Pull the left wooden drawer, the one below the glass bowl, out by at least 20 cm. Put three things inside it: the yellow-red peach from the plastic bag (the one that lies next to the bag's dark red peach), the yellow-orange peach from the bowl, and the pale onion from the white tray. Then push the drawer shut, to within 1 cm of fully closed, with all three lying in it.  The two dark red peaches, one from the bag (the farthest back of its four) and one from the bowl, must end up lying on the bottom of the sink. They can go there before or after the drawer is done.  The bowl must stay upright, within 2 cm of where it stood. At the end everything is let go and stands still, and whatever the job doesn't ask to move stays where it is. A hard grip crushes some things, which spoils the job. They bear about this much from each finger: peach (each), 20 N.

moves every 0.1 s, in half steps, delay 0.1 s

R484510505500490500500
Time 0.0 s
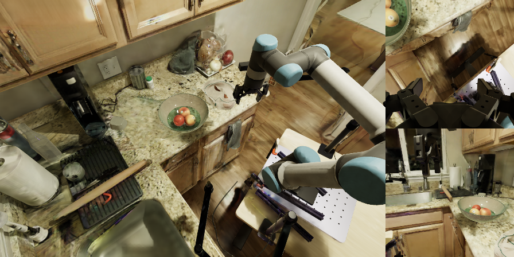C553 R562676416500600501599500516085

R469520511500478500500
R434544522500454500500
R412560527500438500500
R392574533498426498500
R390576533498424498500
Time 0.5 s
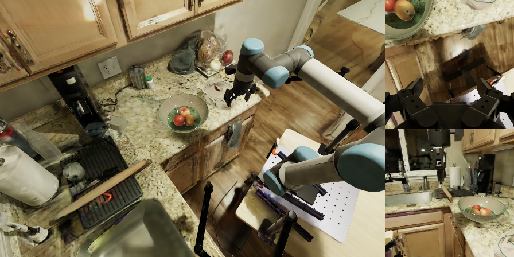C553 R547684421499600501587500549085

R389576535498424498500
R389574535500422500500
R389574535500422500500
R389574535500422500500
R389574535500422498500
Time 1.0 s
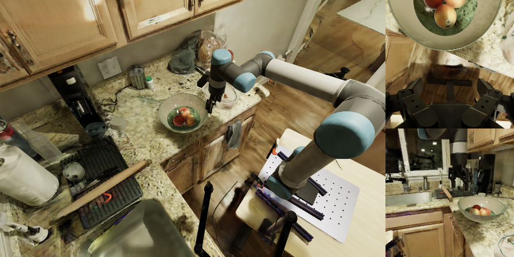C553 R522701430499600501543500590085

R387574536498422498500
R389576535498424498500
R389576535498424500500
R394574533500426500500
R400570530500428500500
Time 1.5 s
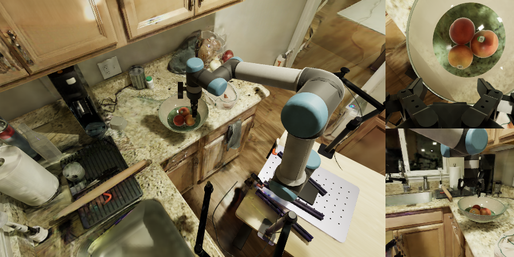C553 R497717438499600500484500599085

R412564525500438498500
R422560525500444498500
R443544517500460498500
R461532511500470500500
R482516503500488500500
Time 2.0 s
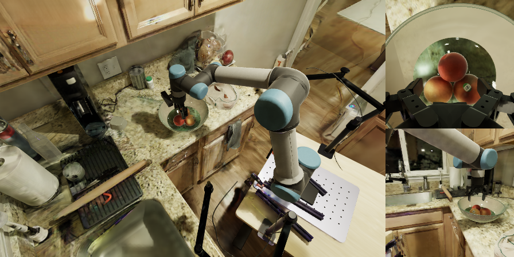C553 R482728444500600500448500585085

R492510501
R500504498
R500502496
R500502496
hold
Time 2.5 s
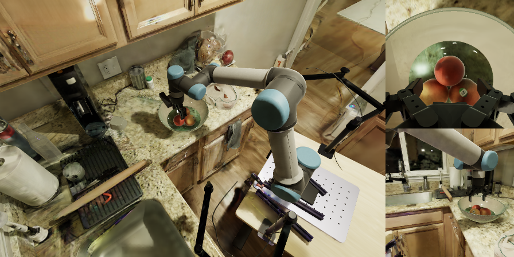C553 R480729444500600500446500584085

hold
hold
R502522500
R502544500
R500564500
R500568502
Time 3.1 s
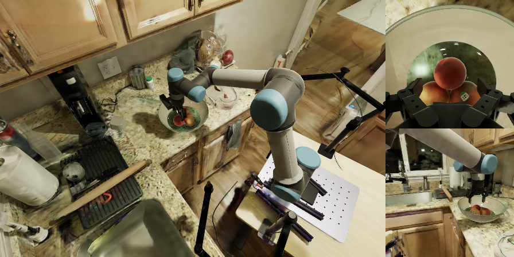C553 R480735444500600500446500584085

R500560502
R502550500
R502538500
R502536500
R502522500498500500483
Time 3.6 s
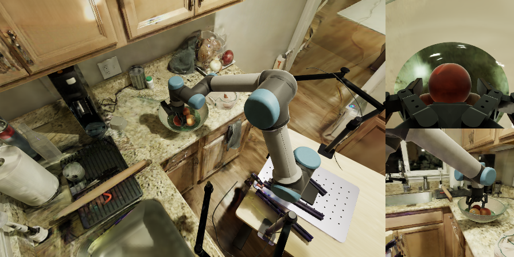C553 R480746444500600500446500584085

R502510500498500500483
R502502500498500500485
hold
hold
hold
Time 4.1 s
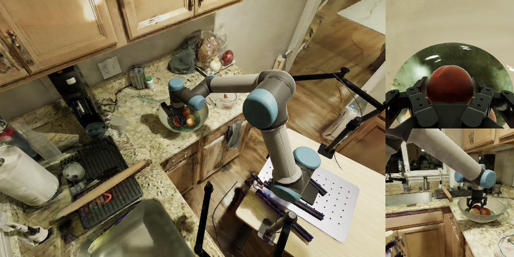C553 R480747444500600499446501584068

hold
hold
hold
hold
R500500500500500500492
R500500500500500500492
R500500500500500500493
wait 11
R500484500
R500468500
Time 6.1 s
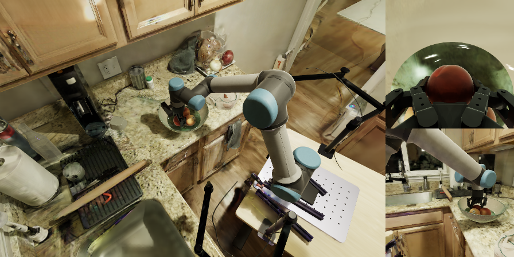C553 R481747444500600499446501584060

R500432500
R498406502
R498382496
R495378490
R491396469
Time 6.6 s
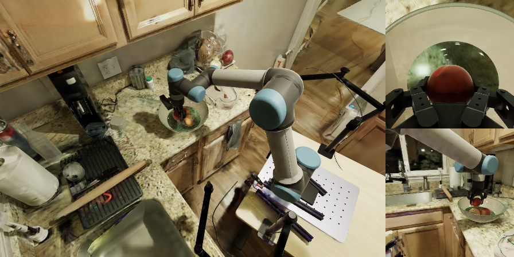C553 R481729443501600499446502584060

R486418451
R486450449
R489466461
R492482481
R495488490
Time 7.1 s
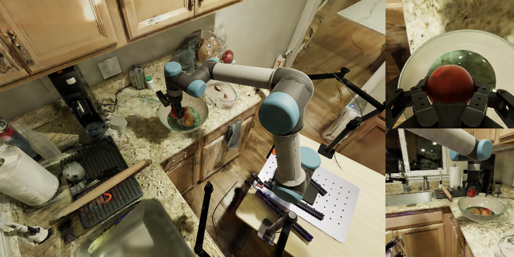C553 R479718434501600499446501584060

R496492496
R496492496
R498492498
R498492498
R498494498
R498496498
hold
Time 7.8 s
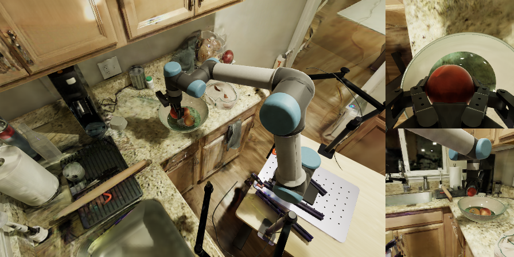C553 R479718434500600499446501584060

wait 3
R496500480
R493502460502500498500
R485504417502498496500
R481508387500498494500
R476512359500498494500
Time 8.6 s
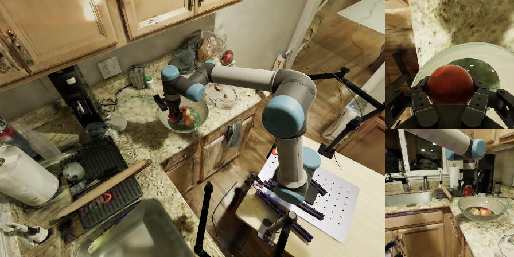C553 R476718422502600500445501584060

R474516356500498494500
R472518354500498494500
R470520356500498494500
R466526356499498492500
R462528359499498492500
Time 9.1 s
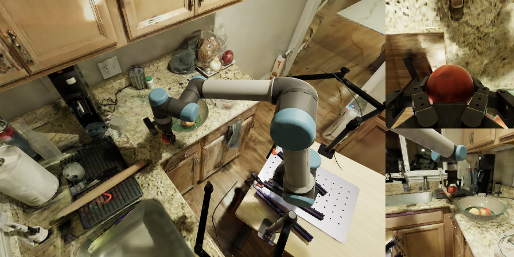C553 R469720389505600500444503583060

R458532361499498492500
R456534363501498494500
R452538363501498494500
R450538364500498494500
R449540366499498492500
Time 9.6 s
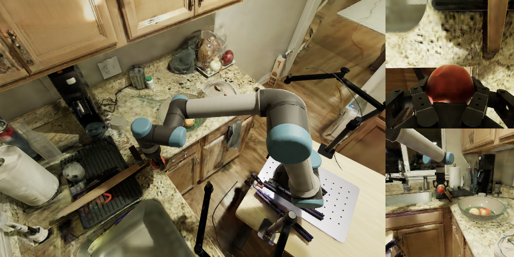C553 R458726358509600500443505582060

R449542366499498492500
R447544366501498492500
R447542368500498494500
R449544368500498494500
R449544368499498492500
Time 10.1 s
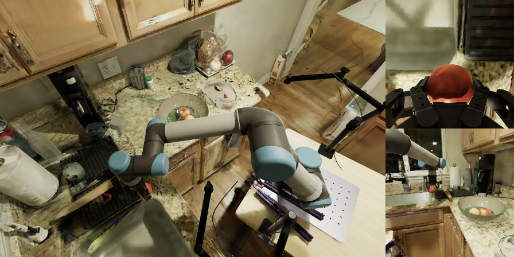C553 R446734328513599500442508581060

R453554369501498492500
R455562375501498492500
R472576404
R486586431
R501576466
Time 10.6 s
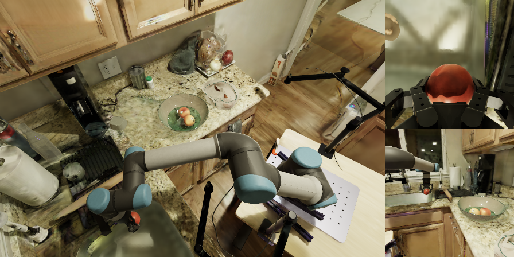C553 R437746303517599501441509581060

R502558480
R503534494
R504522498
R504512500
R504512500
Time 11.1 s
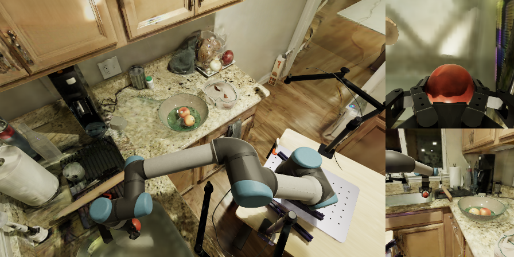C553 R437752301517599501441509581060

R504512500
R504512502
R504508502
R502504500
hold
hold
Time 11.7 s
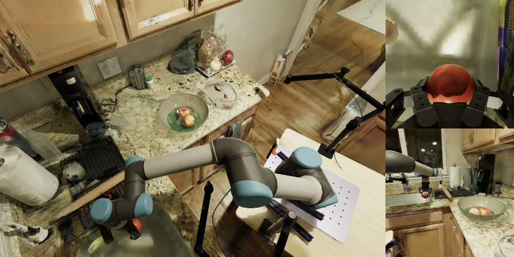C553 R438754301518598501442510581060

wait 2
R504522496
R507544491
R514592481
R520622474
R523648468
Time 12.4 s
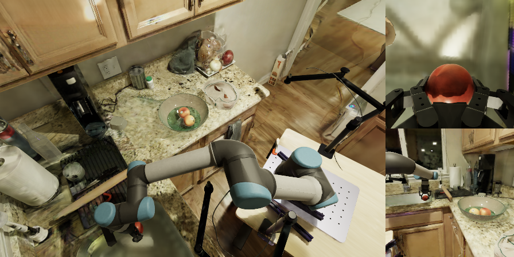C553 R440767298518598501442510581060

R525650466
R523640468
R522626470
R516592479
R513568485
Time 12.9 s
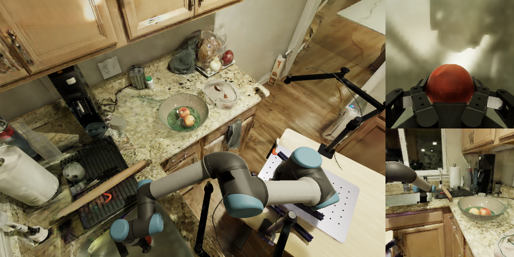C553 R444796292518598501442510581060

R507546493
R504544496
R502538498
R500534498
R500520498498500500525
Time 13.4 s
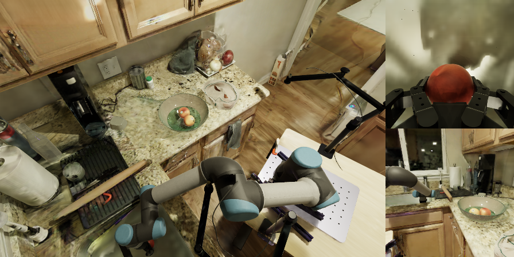C553 R445806291518598501442510581060

R498508498498500500525
R498500498500500500523
R498498500500500500511
hold
hold
